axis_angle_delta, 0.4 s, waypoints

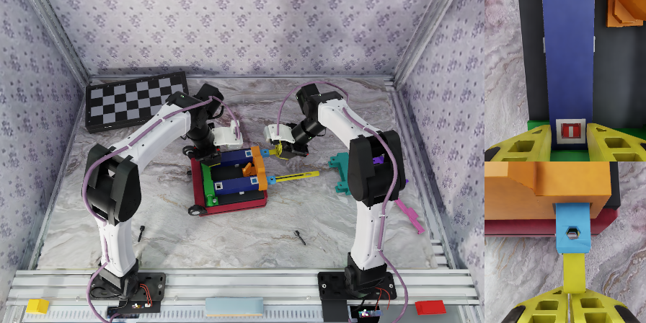R 366 -114 84, -9 55 -83, 99 16 1, 0. L 337 78 119, 5 -23 -97, -99 -17 -1, 23. Camera -170 -2 953, 50 0 -86, 0 -100 0

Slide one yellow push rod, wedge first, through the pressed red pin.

right position: 0.2 -1.5 2.9; rotation: 0.21 0.72 0.66 0.3
left position: -0.6 -0.1 2.3; rotation: -0.01 0.99 -0.13 1.0; gripper: 2.4
